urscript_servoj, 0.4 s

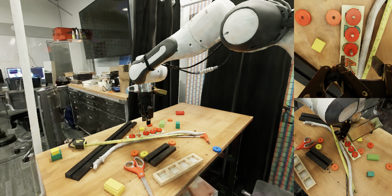R joints 2 31 -6 -88 5 117 -77, 690 -27 91, -3 0 -100, -95 31 3, 51. Camera 130 478 406, 71 -66 -24, -69 -73 -4
servoj([0.0427, 0.5468, -0.1063, -1.5325, 0.0834, 2.0482, -1.3489])
rq_move(96)

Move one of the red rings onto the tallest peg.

servoj([0.0526, 0.5922, -0.1106, -1.5624, 0.0916, 2.1473, -1.3118])
rq_move(97)
